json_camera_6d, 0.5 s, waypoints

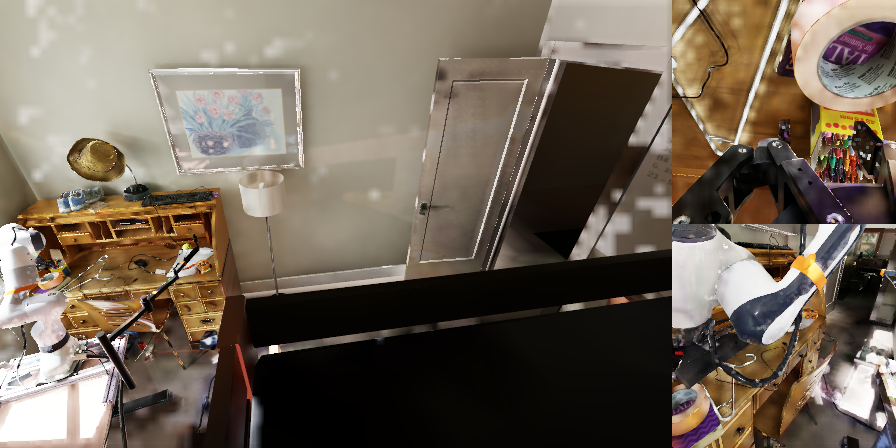R -1848 285 2023, 2 50 87, -98 16 -7, 46. Camera 1466, 0 -85 -53
{"arm": {"position": [-1.848, 0.285, 2.023], "rotation": [0.174, 0.853, -0.493, -0.985, 0.161, -0.068], "gripper": 0.046}}

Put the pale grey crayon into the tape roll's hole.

{"arm": {"position": [-1.907, 0.260, 2.092], "rotation": [0.096, 0.810, -0.578, -0.995, 0.054, -0.088], "gripper": 0.024}}
